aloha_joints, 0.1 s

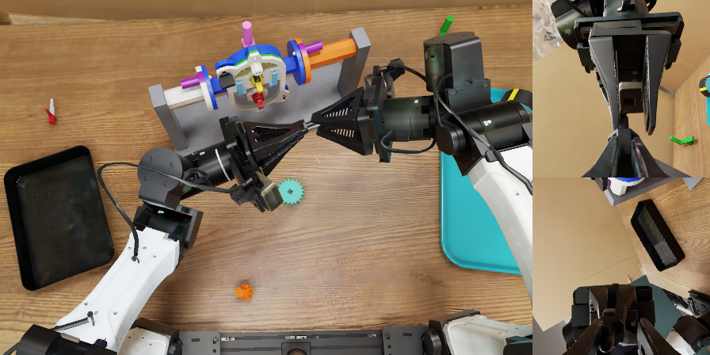R joints 12 83 80 -45 -61 67, 307 -29 334, 14 92 -37, -40 -29 -87, 23. L joints -18 75 36 52 52 53, 294 12 335, 32 -94 15, -37 -27 -89, 8. Camera 30 42 908, 33 2 -94, -2 -100 -2
[-0.314, 1.305, 0.622, 0.901, 0.903, 0.931, 0.09, 0.214, 1.455, 1.396, -0.789, -1.057, 1.174, 0.25]

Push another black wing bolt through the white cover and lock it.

[-0.312, 1.301, 0.623, 0.896, 0.903, 0.931, 0.00, 0.136, 1.463, 1.470, -0.936, -1.125, 1.045, 0.25]
